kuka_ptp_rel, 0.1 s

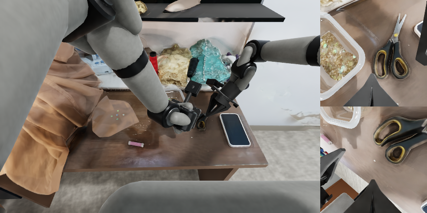R joints -74 31 -84 -59 102 72 -30, 449 -126 87, -27 57 -78, 12 -78 -61, 0. L joints -100 1 -130 -96 131 -27 19, 457 -51 81, 62 -38 -69, -53 -85 -2, 0. Torso joints 579. Base. Camera 62 58 527, 69 -1 -72, 0 -100 1

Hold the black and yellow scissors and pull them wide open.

R: PTP_REL {A1 0.52, A2 -0.50, A3 0.43, A4 0.57, A5 -0.10, A6 0.17, A7 -0.15}
L: PTP_REL {A1 0.86, A2 -0.81, A3 0.06, A4 1.00, A5 0.05, A6 0.24, A7 0.00}
SET_base({forward 0.1, left 0.0, turn_left -0.11})
